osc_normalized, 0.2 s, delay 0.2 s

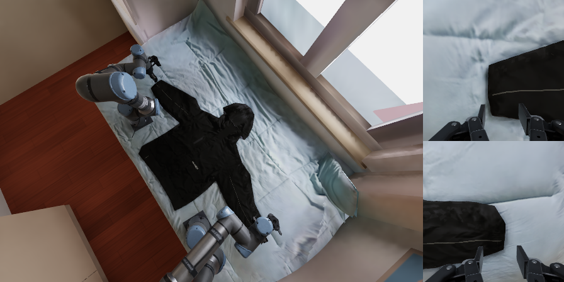R 327 -628 221, -4 -35 -94, -14 -93 35, 49. L 251 670 117, 0 -1 -100, 19 -98 1, 50. Camera 247 -220 1318, 11 18 -98, 86 -52 0

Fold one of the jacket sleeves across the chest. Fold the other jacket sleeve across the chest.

[-0.001, -0.025, -0.071, 0.000, 0.000, 0.000, -0.13, 0.000, 0.000, -0.073, 0.000, 0.000, 0.000, -0.15]
